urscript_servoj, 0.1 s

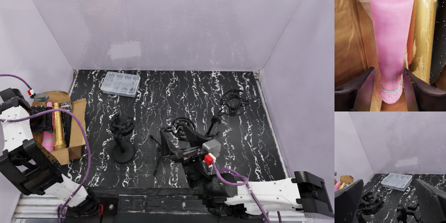R joints 84 67 37 76 56 -22, 177 -22 375, 86 32 39, 44 -86 -27, 77. L joints 38 97 84 -57 7 31, 286 526 142, 35 12 -93, 12 -99 -9, 42. Camera -82 4 899, 53 0 -85, 1 -100 1
servoj([1.4696, 1.1778, 0.6388, 1.3266, 0.9794, -0.3906]) # right
rq_move(27) # right
servoj([0.6643, 1.6872, 1.4704, -0.9909, 0.1218, 0.5410]) # left
rq_move(131) # left

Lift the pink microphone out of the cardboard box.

rq_move(25) # right
servoj([0.6583, 1.6939, 1.4449, -0.9673, 0.1135, 0.5365]) # left
rq_move(130) # left
